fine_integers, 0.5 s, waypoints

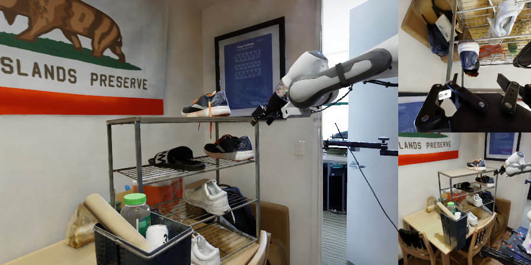R 506 -220 593, 69 -31 -65, 40 92 -1, 87. Camera 138 710 606, 60 -80 -4, -80 -60 -2
50644,-21979,59287,4606,22483,-2258,8737

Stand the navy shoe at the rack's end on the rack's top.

50903,-24448,55892,4340,22404,-2044,8734
